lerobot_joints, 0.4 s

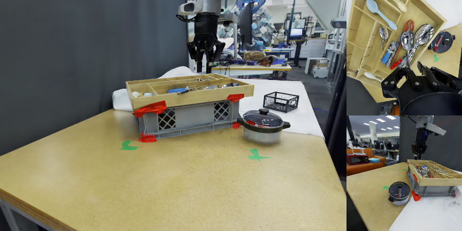R joints -13 32 12 -92 -6 124 -87, 692 -29 219, 1 2 -100, -100 5 -1, 34. Camera 322 575 315, 61 -71 -35, -77 -64 -4
{"j1.pos": -12.8, "j2.pos": 31.6, "j3.pos": 12.1, "j4.pos": -92.1, "j5.pos": -5.9, "j6.pos": 124.0, "j7.pos": -87.4, "grip.pos": 38}

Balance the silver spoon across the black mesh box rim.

{"j1.pos": -11.7, "j2.pos": 35.2, "j3.pos": 11.3, "j4.pos": -87.8, "j5.pos": -7.8, "j6.pos": 122.5, "j7.pos": -87.6, "grip.pos": 38}
